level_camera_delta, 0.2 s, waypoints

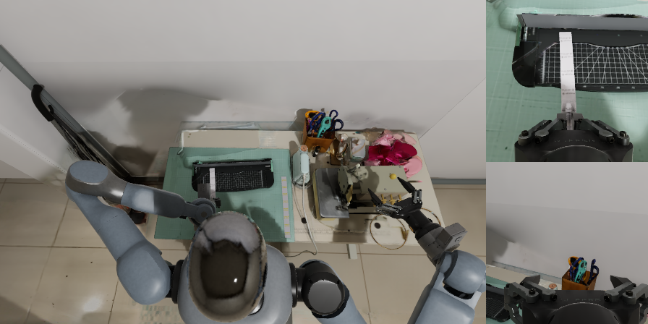R 422 789 316, -33 28 90, 94 -2 35, 103. L -160 1128 377, -1 90 44, 100 0 4, 9. Camera 1157, -2 89 45, 100 2 0

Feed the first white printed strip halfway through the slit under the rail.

L496500525501501501491
